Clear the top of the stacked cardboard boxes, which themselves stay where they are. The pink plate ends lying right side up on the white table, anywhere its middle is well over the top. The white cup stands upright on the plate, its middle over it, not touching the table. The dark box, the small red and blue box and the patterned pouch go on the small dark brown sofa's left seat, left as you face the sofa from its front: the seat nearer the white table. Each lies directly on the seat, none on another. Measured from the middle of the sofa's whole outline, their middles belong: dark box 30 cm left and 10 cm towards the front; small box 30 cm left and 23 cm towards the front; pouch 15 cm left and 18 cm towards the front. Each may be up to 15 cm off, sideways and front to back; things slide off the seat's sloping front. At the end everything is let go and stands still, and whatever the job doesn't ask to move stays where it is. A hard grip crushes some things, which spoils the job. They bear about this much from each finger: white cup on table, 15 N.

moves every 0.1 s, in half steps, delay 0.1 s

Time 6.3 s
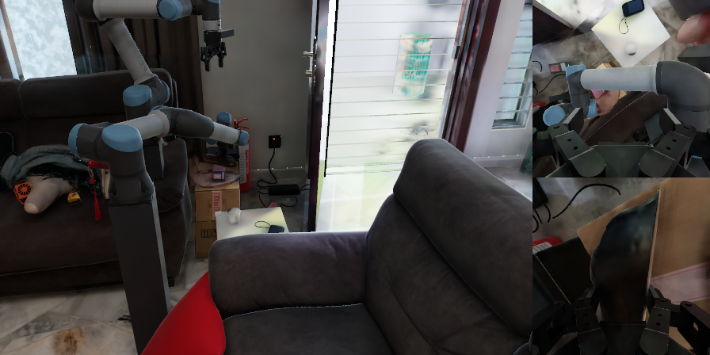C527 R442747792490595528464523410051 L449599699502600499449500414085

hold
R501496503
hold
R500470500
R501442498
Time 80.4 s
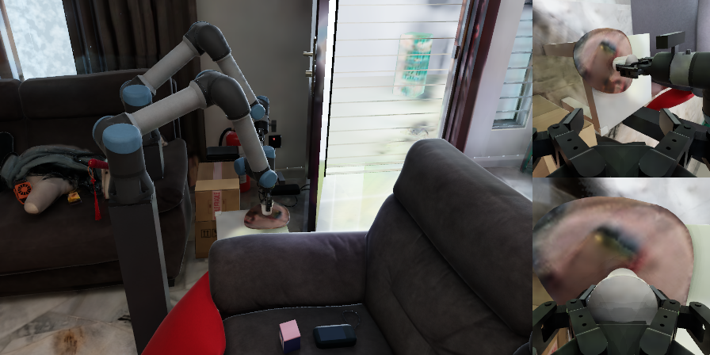C527 R505760681500600501518501402056 L497711733498570428498428430085

R497506495
R497506495
R497506497
R497506497
R499504497
hold
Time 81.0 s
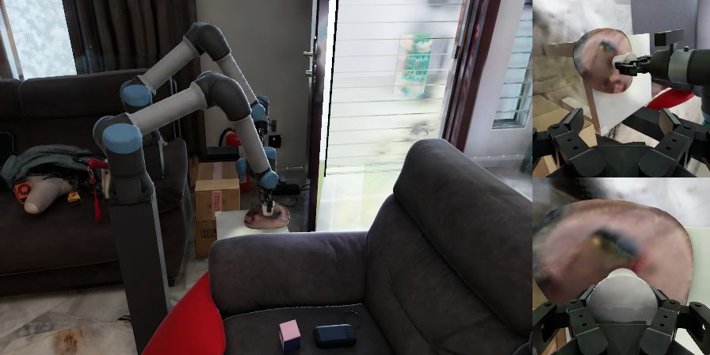C527 R506761680500600501518501402056 L497711733498570428498428430085

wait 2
R498512499498500499500
R498524499
R500530500
R499518502498500499524
R501506503498500499524
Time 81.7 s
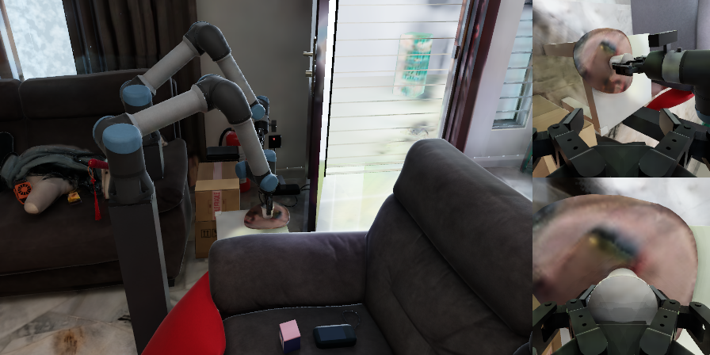C527 R505765680500600500518500402057 L497711733498570428498428430085

R500500500500500500523
R502500501501500498510
hold
hold
hold
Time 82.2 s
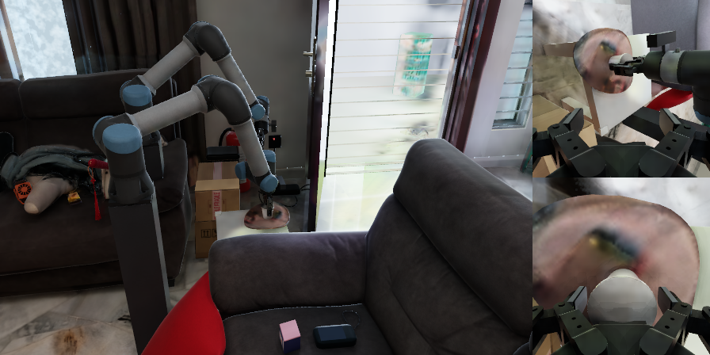C527 R506765680501600499518499402080 L497711733498570428498428430085

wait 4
R500474500
R498450499
R502412488
R505394478
R510392449
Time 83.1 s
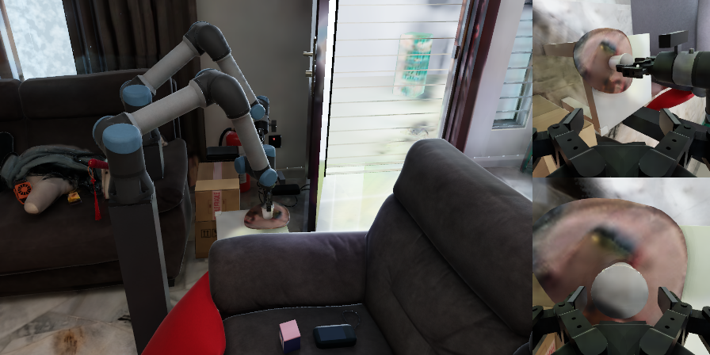C527 R505756679500600499518499402080 L497711733498570428498428430085

R513406427
R516416406
R518418407
R518418407
R518418407
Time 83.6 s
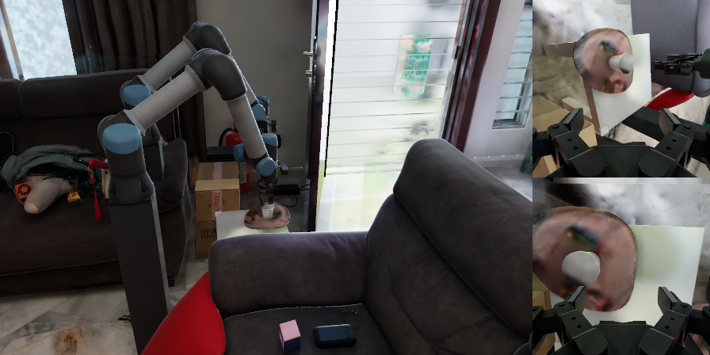C527 R507736661500600499518499402080 L497711733498570428498428430085

R516418406500500500504
R516420406
R514434425501500498505
R512446439
R508470469
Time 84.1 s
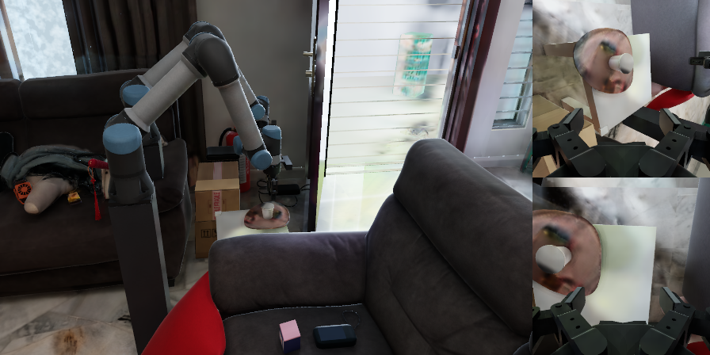C527 R510720641500600499518499402085 L497711733498570428498428430085

R506482487
R504494501
R502494501
R502494501
R502494501
R502496501
hold
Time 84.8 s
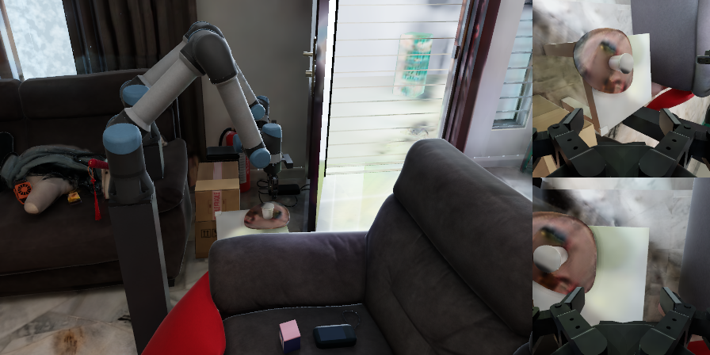C527 R510718638501600499518499402085 L497711733498570428498428430085

hold
hold
hold
hold
hold
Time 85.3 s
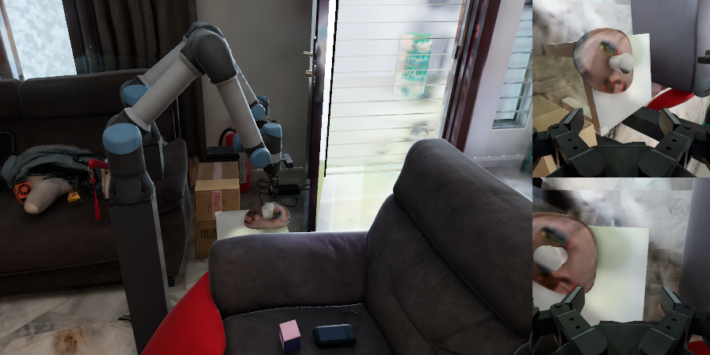C527 R510717638501600499518499402085 L497711733498570428498428430085

hold
hold
hold
hold
hold
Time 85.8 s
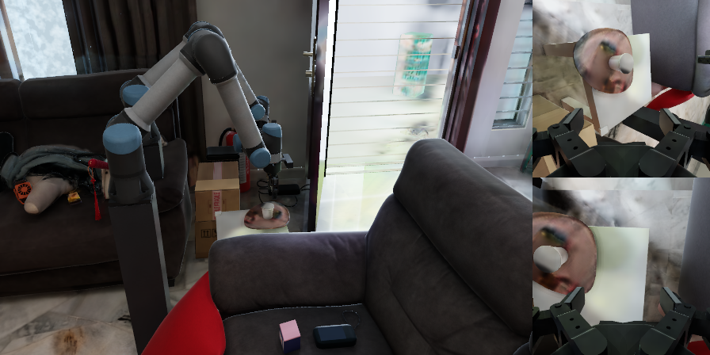C527 R510717638501600499518499402085 L497711733498570428498428430085

hold
hold
hold
hold
hold
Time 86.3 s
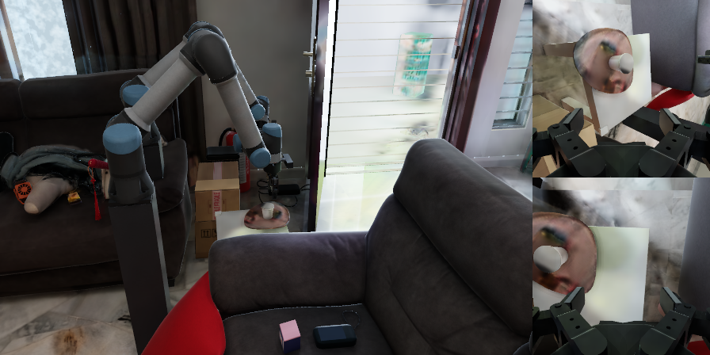C527 R510717638501600499518499402085 L497711733498570428498428430085

done
